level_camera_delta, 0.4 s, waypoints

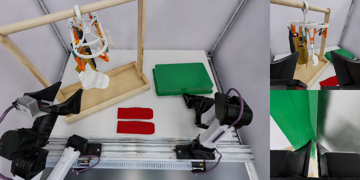R 320 831 456, -7 40 91, 3 91 -40, 13. L -239 429 268, 33 -37 87, 92 -8 -39, 87. Camera 864, -1 86 52, 100 1 0

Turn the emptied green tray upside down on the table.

R501497502502500500487 L500500500500500500501
